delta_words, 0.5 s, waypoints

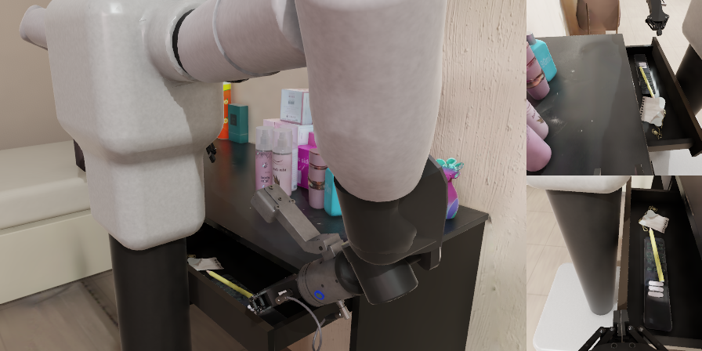R -12 397 618, -55 59 59, 73 0 68, 0. L -153 304 1123, 44 67 -60, -80 0 -60, 43. Camera 411, 0 30 95, 100 0 0

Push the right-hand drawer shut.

R left 1 down 41 near 40 tipaway 1 cw 4 tipleft 1 L right 0 tipaway 0 open 1
